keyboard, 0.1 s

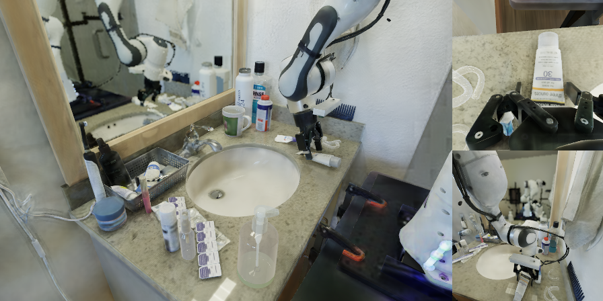R 318 482 795, 32 91 -27, -65 0 -76, 78. Camera 500, 0 51 86, 100 0 0

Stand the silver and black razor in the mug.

> a7 r16 w4 x1
